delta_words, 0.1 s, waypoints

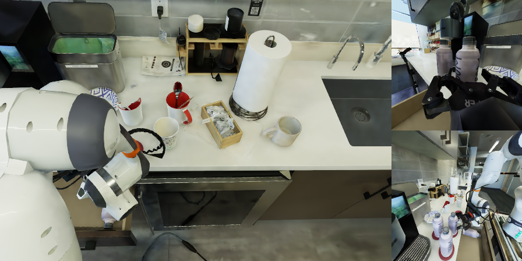R -403 764 468, -72 -1 70, 70 -1 72, 88. Camera 1047, 4 82 56, 100 -5 0

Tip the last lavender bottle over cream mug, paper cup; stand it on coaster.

R right 48 up 8 near 46 tipaway 1 ccw 6 tipright 6 close 10
